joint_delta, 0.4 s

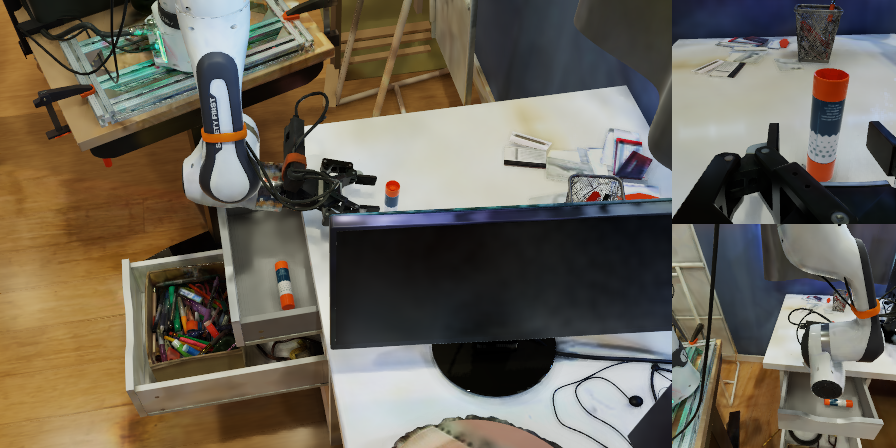R joints -8 40 -4 -126 104 101 13, 555 123 67, 44 88 -19, 89 -45 1, 67. Camera 1294 -366 1205, -51 28 -81, 48 88 0

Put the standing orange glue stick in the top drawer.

R515528521533542516510501
